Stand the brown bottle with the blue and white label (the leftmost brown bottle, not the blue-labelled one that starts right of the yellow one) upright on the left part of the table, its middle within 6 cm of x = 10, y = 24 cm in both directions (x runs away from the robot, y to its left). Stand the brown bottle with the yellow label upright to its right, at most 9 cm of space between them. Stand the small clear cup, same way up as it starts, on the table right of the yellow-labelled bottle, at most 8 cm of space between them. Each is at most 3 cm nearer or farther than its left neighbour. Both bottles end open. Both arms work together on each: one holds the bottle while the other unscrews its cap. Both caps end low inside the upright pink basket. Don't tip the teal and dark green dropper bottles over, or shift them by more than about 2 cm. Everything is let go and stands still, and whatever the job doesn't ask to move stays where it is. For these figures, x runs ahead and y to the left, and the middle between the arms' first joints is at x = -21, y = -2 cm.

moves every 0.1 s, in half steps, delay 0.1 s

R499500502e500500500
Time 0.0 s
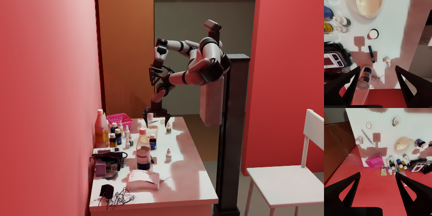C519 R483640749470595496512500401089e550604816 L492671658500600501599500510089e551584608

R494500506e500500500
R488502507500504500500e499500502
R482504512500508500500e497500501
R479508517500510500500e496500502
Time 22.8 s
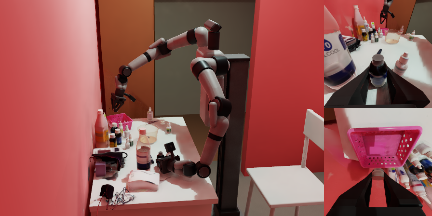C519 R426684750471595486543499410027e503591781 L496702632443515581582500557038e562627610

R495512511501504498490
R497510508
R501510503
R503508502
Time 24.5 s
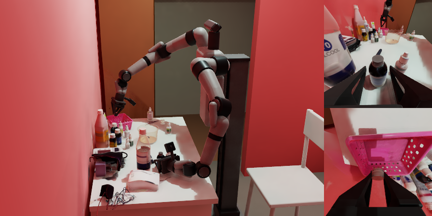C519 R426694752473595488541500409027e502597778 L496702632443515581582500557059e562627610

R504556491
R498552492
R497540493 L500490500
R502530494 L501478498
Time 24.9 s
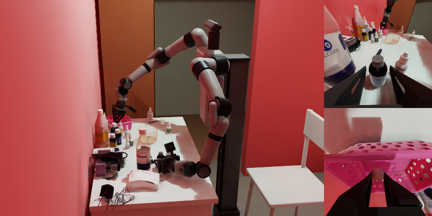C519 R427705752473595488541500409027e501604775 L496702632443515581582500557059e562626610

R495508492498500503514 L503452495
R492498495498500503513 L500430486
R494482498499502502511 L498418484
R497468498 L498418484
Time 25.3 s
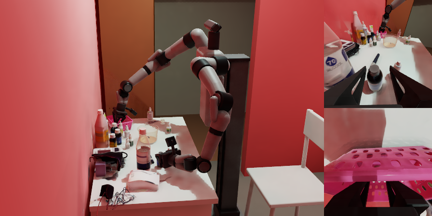C519 R428708751473595487541500409038e501606774 L497693633445515582583499556059e563618607

R498470496 L499448490
R495450511 L502464501500506500500
R504434517e516458541 L502468518500512500500
R500426514e516454541 L506468528500516500500
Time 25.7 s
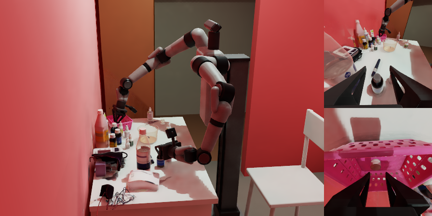C519 R429702749474595486542498409039e501602777 L497683632446515583584501554059e564608604

R497422508 L507476533498520499506
R503422502 L513484546499528497506
R505428496 L513488549501526498500
R515446481 L510488547500524500500
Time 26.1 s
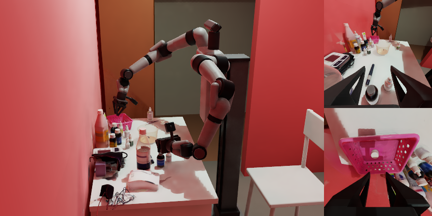C519 R429687748473595485541498409039e504594783 L499679639459516590591501541064e563604604

R528462464 L511488553500528500500
R529470455 L509488549500526500500
R526474453 L504490531500516500500
R526480453 L503492521500510500500
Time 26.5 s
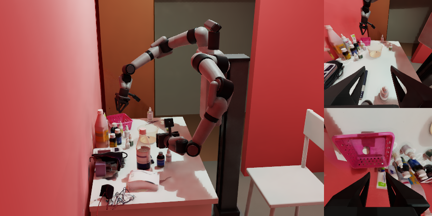C519 R434681740473595485541498409039e506589785 L501677647474516595596501526064e562603604

R531482441 L504494519500510500500
R516486460 L504496517501508498500
R508488458499506504500 L502498511
R509490446500512507500 L501498506
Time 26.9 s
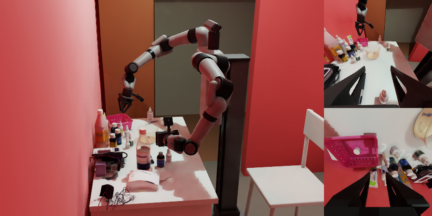C519 R440679731473595487540499408039e506587785 L501676650478516596598501522064e562603604

R519490424499512504500 L501498506
R512492415498516503506 L499498504
R501494422498522506506 L501500506
R503498423498522506500 L501500503
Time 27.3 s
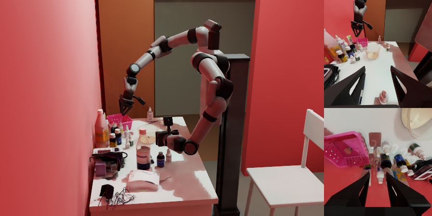C519 R441678719469595491529500404042e504589781 L501676650479516596598500521064e562603604

R506502421497522505500
R509508420498524503500
R508506422498524503500
R507506419498524503500
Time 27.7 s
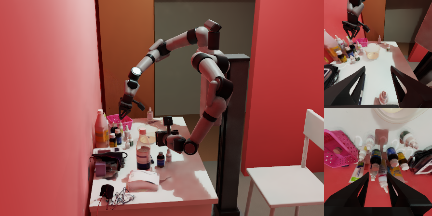C519 R441678705464593496513501401044e501593775 L501676650479516596598500521064e561603604

R504506421498524503500
R503508423499522502500
R499502454499514502500
R496504462498508499500e494526472
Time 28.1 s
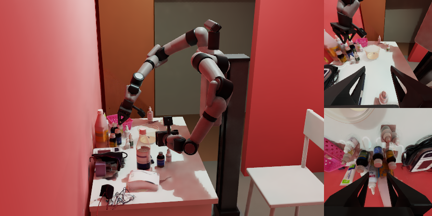C519 R442679690461592500500500400044e497599765 L501676650479516596598500521064e561603604

R490508465500506500500e494526470
R487514468500506500500
R498506463500504500500
R498506475
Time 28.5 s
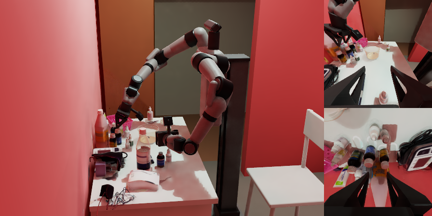C519 R440681683462592501496499400044e496603760 L501676650479516596598500521064e561603604

R492502483
R492502487
R493502488
R495502490
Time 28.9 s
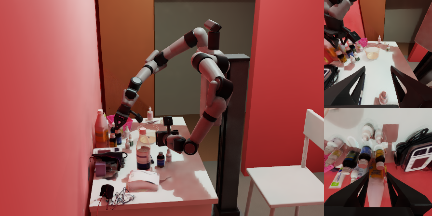C519 R439682679461592502494499400044e496604755 L501676650479516596598500521064e561603604

R495502492
R495502492
R495502492
R498500492
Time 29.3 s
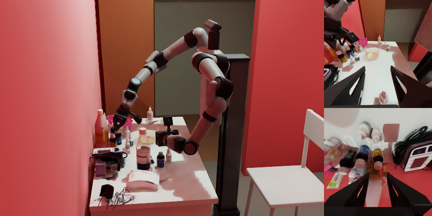C519 R437682677461592502494500400044e495605753 L501676650479516596598500521064e561603604

R501502496
hold
hold
hold
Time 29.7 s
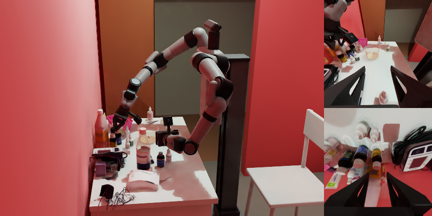C519 R437682676461592502494500400044e495605752 L501676650479516596598500521064e561603604

hold
R491508503
R484516506
R478528507
R480536501
R489538498
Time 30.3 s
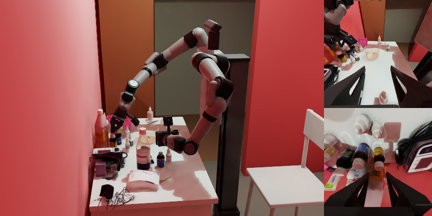C519 R433686679461592504493501400044e496607750 L501676650479516596598500521064e561603604

R498536496
R502526494
R501518496
R501508496497500501472
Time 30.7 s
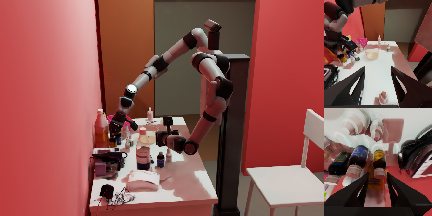C519 R432692679461592504493501400044e496610747 L501676650479516596598500521064e561603604

R501504496497500501472
R499500497500500500483
R501500498500500500489
R501500498500502500489
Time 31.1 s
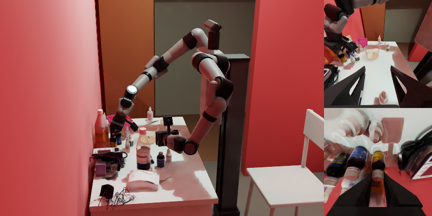C519 R432693678461592503493500400027e496610746 L501676650479516596598500521064e561603604

R500500500500500500489
R502488501
R501474498
R501448498
R496426507
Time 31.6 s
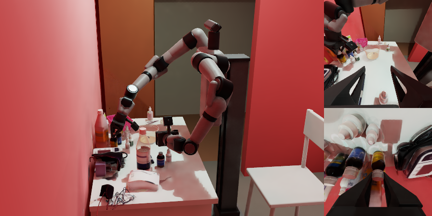C519 R434691676462592501495499400027e496609747 L501676650479516596598500521064e561603604

R491436511
R492436509
R499434509
R498432506
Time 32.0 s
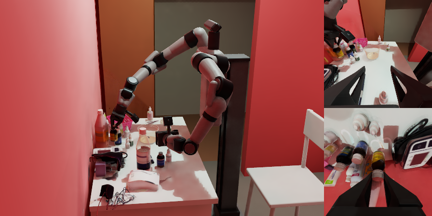C519 R434679677462592502494500400027e495604751 L501676650479516596598500521064e561603604

R516436505501498503490
R541444507502496501490
R557464508499494502490
R563484510501492503490
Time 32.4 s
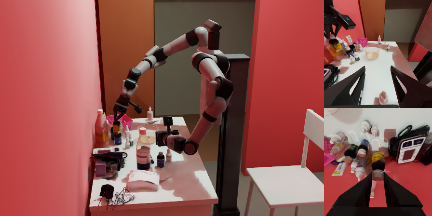C519 R440667675461592499498498400027e495598756 L501676650479516596598500521064e561603604

R561500513503494499490
R562500512503494499490
R563494510502494501490
R565496507502492501490e509500530
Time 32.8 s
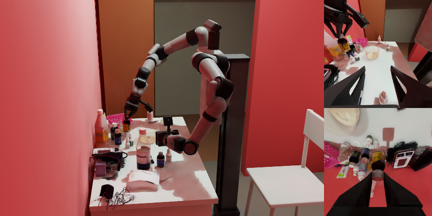C519 R454667676462592497504498400027e496597763 L501676650479516596598500521064e561603604

R564498508502492501490e509502527 L498500506
R566500509500494500490 L497500512500502500500
R569504511502494501490 L495498516502504501500
R567500508501492503490 L486498525502506501500
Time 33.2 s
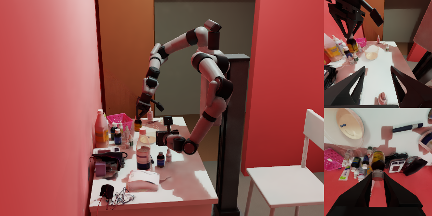C519 R468666676462592494511498401027e498596767 L502676652481516597598500519064e561603604

R568500506502492501490 L483498534499508502500
R563500505502494501490 L481496540501508503500
R533496505 L485494523
R527496506501496503490e502482501 L485498519500502500500
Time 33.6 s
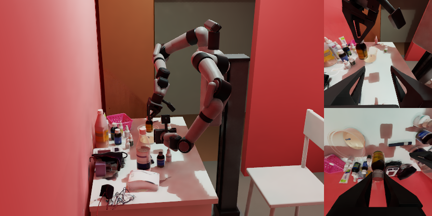C519 R483667676463593492518499402027e499597769 L500676658487515598599500513064e560605605

R529498507e502478501 L484498521500504500500
R536496504502496501490 L484496525501504503500
R528494501500496500490 L487496520501504503500
R521494501 L488498514
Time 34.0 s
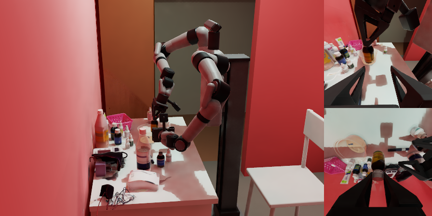C519 R489667677463593492520500402027e499595769 L499676662491516598600499510064e558606605

R516496501499498502490 L488496511499502502500
R512498503 L489496510
R511496502e501482496 L488496507
R508498503501500503490e499478494 L490498505502500501500
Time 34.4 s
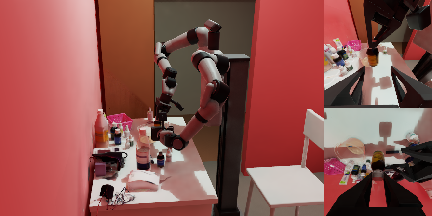C519 R492667677463593491522499402027e499594769 L498676665493516598600499508064e558607605

R506496502 L491498506
R510496499 L491498506
R514496497500498500490 L493500503500500500500
R508496498 L493500503
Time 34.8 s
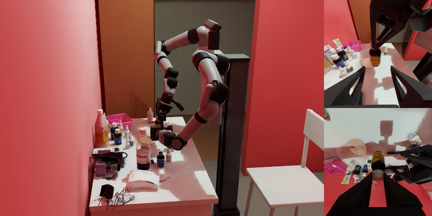C519 R494667678462592492521500402027e499592768 L497676666493515599600500507064e557608605

R503496499 L494498501
L497498498
L495500497
L497500498
hold
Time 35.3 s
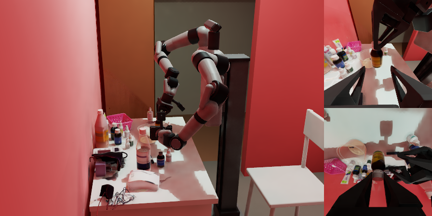C519 R494667677462592491522500402027e499592768 L496676667493515599600500507064e557608606

hold
hold
hold
L497500512
L496500524
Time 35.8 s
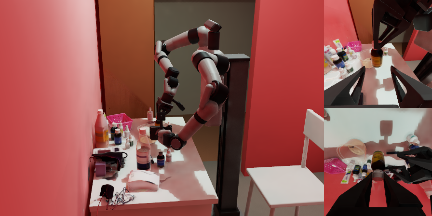C519 R494667677462592491522500402027e499592768 L496676667493515599600500507064e557608606

L493500548
L491498561
L496498550
L498498537
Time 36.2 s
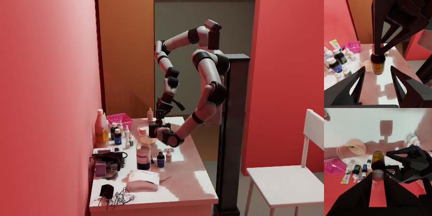C519 R494667677462592491522500402027e499592768 L495676675493516599600500507064e556609606

Re501486496 L496500531
Re501486496 L499500523500500500460
L498498513500500500460
L499500502500500500471
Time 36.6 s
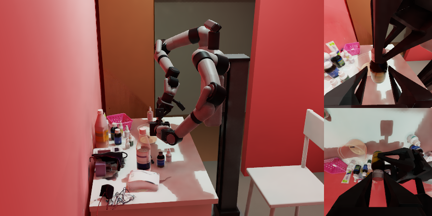C519 R494667678462592492522501402027e499590768 L494676679494516598600501506045e555610607

L499498502501498498484
L501498503503498499485
L501498503503500499485
R502500497498482499490
R502500497498464499490
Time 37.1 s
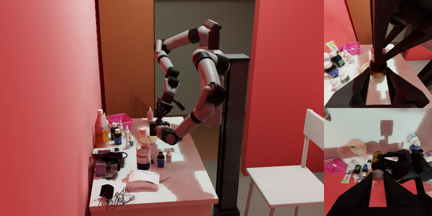C519 R494667678462592491524500403027e499590768 L494677679494517598600500506037e555610607

R501500503500456500490 L498498503
R499498502500458500490 L498496503
R499498502500458500490 L496494502
R499498502500458500490 L497496501
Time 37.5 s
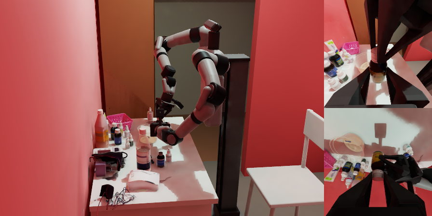C519 R495668678467592481550500413027e500585770 L495677679494516598600499506037e555610607

R499498502499458502490 L497496501
R499498502499458502490 L497498501
R499498502500458500490
R499498502500460500490
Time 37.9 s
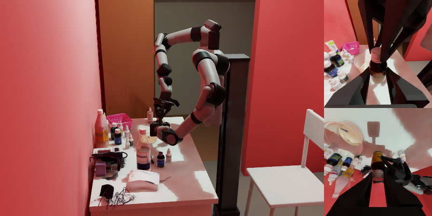C519 R495667678474592471573500432027e501582771 L495677679493516599600500507037e555610607

R499498502502460501490
R500498500502458501490
R503498499500456500490
R503498499500458500490
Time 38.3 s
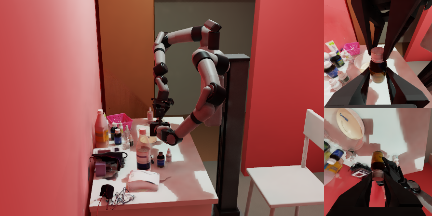C519 R495667678483592465590499456027e501580770 L495677680493515599600500507037e555611607

R503500499502458501490
R501500498502458501490
R503498499500458500490e495510492
R501498498500458500490e495508492
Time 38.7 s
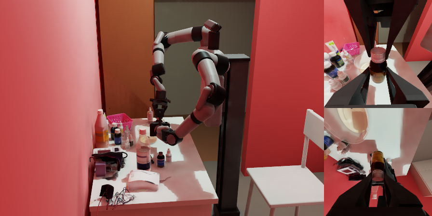C519 R495667678494592461599499485027e501580768 L495677680494515599600500507037e555611607

R500500500502460501490
R503502499503460499490
R501492498500476500490
R501484496499492502490
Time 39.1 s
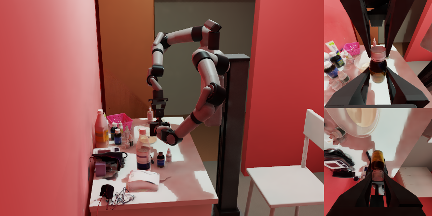C519 R495666678506592461599499512027e500580766 L494677680494515599600500507037e555611607

R498486499e507470493
R499488502e508466491
R497486498
R496488499
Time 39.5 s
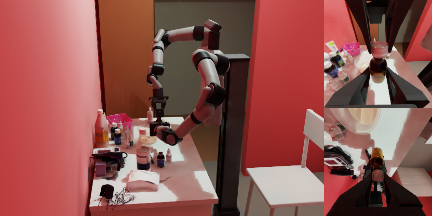C519 R495664677506592461599499514027e501576765 L494677680494515599600500507037e555611607

R496490502
R493490503
R497488505
R497490505e507480497
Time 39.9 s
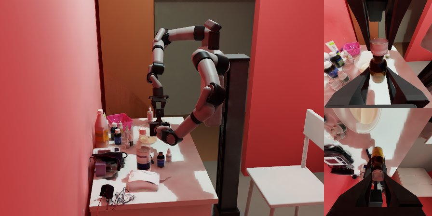C519 R495662677506592461599500514027e501574764 L494677680494515599600500507037e555611607

R498494503e505484496
R492496502
R495502504
R495502504
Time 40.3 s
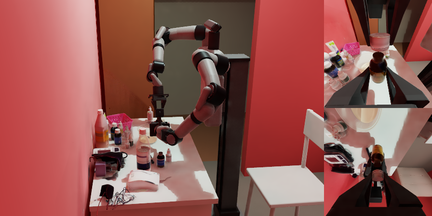C519 R495660677506592461599500515027e502572765 L494677680494515599600500507037e555610607

R494502506
R495502504
R496500502
hold
R488504511500506500490 L500500500500498500490
R480508520500510500490 L498500499500496500490
R464516541501520498490 L497500498500490500490
R452520552501526498490 L494502494497482501490
R456520550503524499490 L499506494498484499490
R457518548503524499490 L502508494500482500490
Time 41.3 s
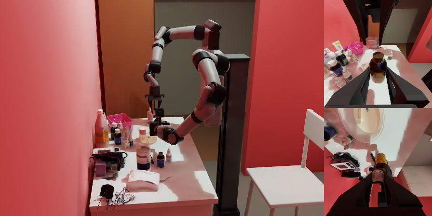C519 R488663684502592461600499502027e503572769 L493676679486516598599501514037e556609606

R456518550501526498490 L497506493500476500490
R450522555501528498490 L500506493500474500490
R450524558503528499490 L499506490500474500490
R452522555503528499490 L498506489500474500490
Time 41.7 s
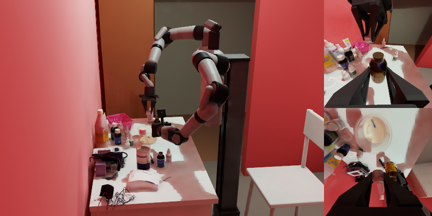C519 R479667694496593463599498485027e505574774 L491677678470515594595501530037e558609606

R453522553501528498490 L498506492498474499490
R452522555501528498490 L497506493500474500490
R452522555503528499490 L498506492500474500490
R452520555502526501490 L501508491499474497490
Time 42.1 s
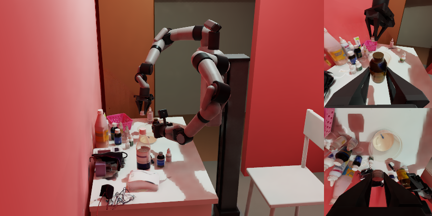C519 R470671704490594466594498467027e506576778 L490678676453515587588501548037e560608606

R451520554500526500490 L500506493498474499490
R449518553500528500490 L498506492500474500490
R452518552503528499490 L498508492500476500490
R453520553501526498490e502524518 L500510493499476497490
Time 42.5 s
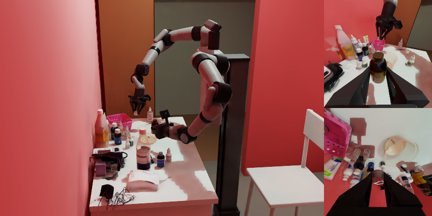C519 R461675715485594469587498450027e507578782 L489678675437514577578501563037e561609606

R452520555503528499490e501526517 L498508492498474499490
R457526563504528498490 L498506492500474500490
R459526559504526498490 L500510493500474500490
R455524559504528498490 L502512494501474498490
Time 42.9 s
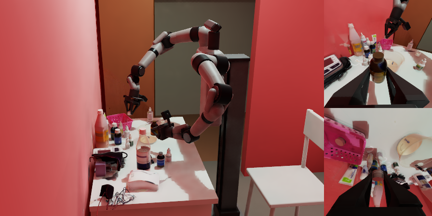C519 R451679725479594473576498435027e507582784 L488680672424515564565501576037e562610606

R455520554504526498490 L501512498501476498490
R460522555502526497490 L502518497500474500490
R461524553502526497490 L503522492500470500490e599582505
R466522545502522497490 L517530492502472497490e617588514
